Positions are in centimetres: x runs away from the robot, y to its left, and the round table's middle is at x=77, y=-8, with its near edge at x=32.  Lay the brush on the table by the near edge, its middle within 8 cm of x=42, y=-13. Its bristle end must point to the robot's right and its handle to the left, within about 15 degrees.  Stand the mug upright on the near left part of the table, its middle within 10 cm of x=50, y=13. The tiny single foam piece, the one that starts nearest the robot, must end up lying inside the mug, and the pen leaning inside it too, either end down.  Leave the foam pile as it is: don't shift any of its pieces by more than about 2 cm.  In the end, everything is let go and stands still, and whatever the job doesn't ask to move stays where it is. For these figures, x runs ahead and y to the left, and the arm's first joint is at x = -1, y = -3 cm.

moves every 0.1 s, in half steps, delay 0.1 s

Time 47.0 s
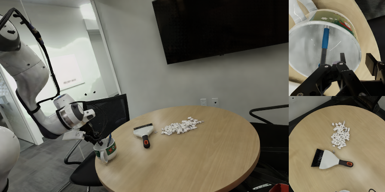C515 R404610456517595526408506539040e390466363

R562398500492486505518
R578424499488482505515
R586456504488480505505
R584476509488478507500
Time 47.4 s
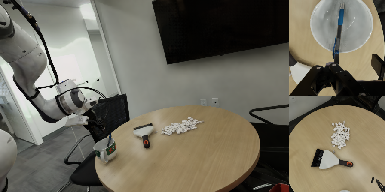C515 R414597457515596524406506534058e396461356

R581490513488478507500
R553496511490482507500
R555508518490482507500
R559518522490480507500
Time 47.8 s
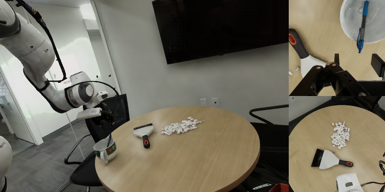C515 R428594458512597519404507526058e402462356

R570524527487478509500
R555522524492484507500
R556528526492484507500
R556536526491482509500
